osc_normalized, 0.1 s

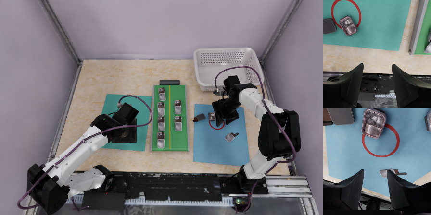R 281 -239 64, 7 19 -98, 29 -94 -16, 47. L 174 207 120, 38 0 -93, 2 -100 0, 55. Camera -157 25 954, 51 3 -86, 1 -100 -3

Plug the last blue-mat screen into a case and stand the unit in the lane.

[-0.036, -0.055, -0.002, -0.024, 0.034, -0.246, -0.09, 0.000, 0.000, 0.000, 0.000, 0.000, 0.000, -0.25]
